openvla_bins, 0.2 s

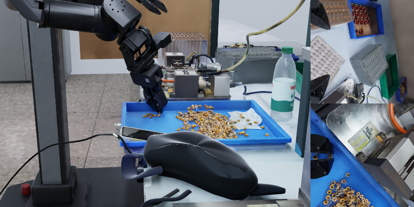R 14 20 1309, 28 76 59, 77 18 -61, 8. L 45 -410 1903, 76 65 -6, -32 29 -90, 92. Camera 417, 0 -96 -29

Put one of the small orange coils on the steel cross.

128 125 127 128 128 128 0 128 128 128 128 128 128 255
